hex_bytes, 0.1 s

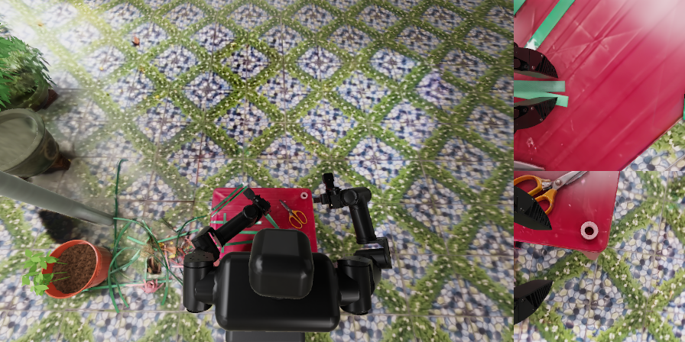R 365 1263 388, -4 96 26, 99 0 16, 67. L 40 1385 343, 7 100 6, 73 -10 68, 26. Camera 1399, 0 91 41, 100 0 0

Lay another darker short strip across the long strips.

8008008008008008004767F68017FF800800800B72
